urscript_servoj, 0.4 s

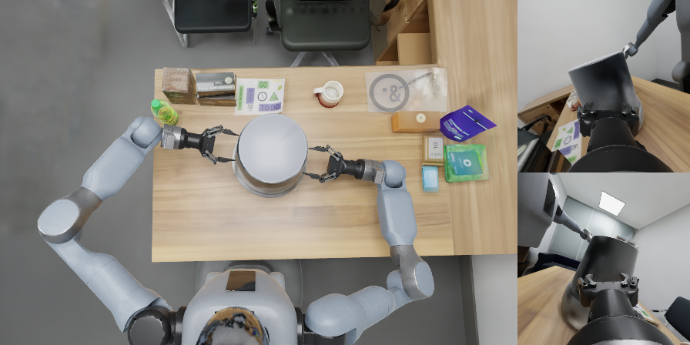R joints -39 36 -1 71 63 38 -82, 452 -202 947, 13 99 9, 93 -16 35, 83. L joints 154 43 -100 -75 -63 -34 56, 496 30 945, -10 -94 -32, -92 21 -34, 84. Camera 284 -42 2089, 11 0 -99, 0 -100 0
servoj([-0.6878, 0.6325, -0.0094, 1.2331, 1.0934, 0.6574, -1.4239]) # right
rq_move(51) # right
servoj([2.6881, 0.7509, -1.7415, -1.3125, -1.1009, -0.5886, 0.9826]) # left
rq_move(48) # left

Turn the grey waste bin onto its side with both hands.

servoj([-0.6948, 0.6298, 0.0106, 1.2664, 1.0874, 0.6221, -1.4125]) # right
rq_move(61) # right
servoj([2.6773, 0.7516, -1.7475, -1.3366, -1.1235, -0.5609, 0.9888]) # left
rq_move(62) # left
